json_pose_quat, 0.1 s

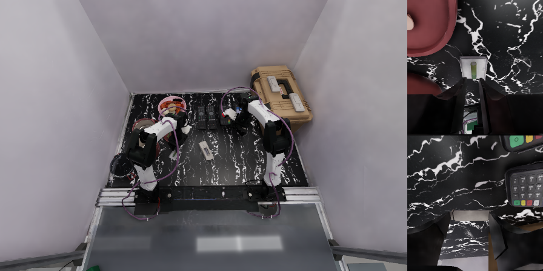R 374 -208 69, 1 17 -99, 94 -34 -5, 61. L 262 199 42, -3 3 -100, -52 -86 0, 21. Camera -179 32 952, 50 0 -86, -1 -100 0
{"right": {"position": [0.374, -0.208, 0.069], "rotation": [0.067, -0.818, -0.569, -0.052], "gripper": 0.061}, "left": {"position": [0.262, 0.199, 0.042], "rotation": [0.008, -0.963, 0.269, 0.019], "gripper": 0.021}}

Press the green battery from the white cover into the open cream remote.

{"right": {"position": [0.391, -0.233, 0.059], "rotation": [0.056, -0.846, -0.523, -0.081], "gripper": 0.056}, "left": {"position": [0.263, 0.198, 0.034], "rotation": [0.007, -0.962, 0.270, 0.023]}}
